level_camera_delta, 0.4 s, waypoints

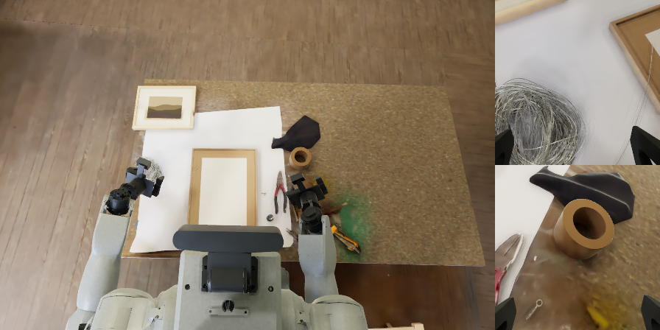R 217 1159 369, 0 61 79, 88 -38 30, 89. L -352 1156 399, 24 70 68, 92 5 -39, 84. Camera 1284, 0 94 35, 100 0 0

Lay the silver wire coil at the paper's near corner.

R497500499500500500500 L444495517475522512500
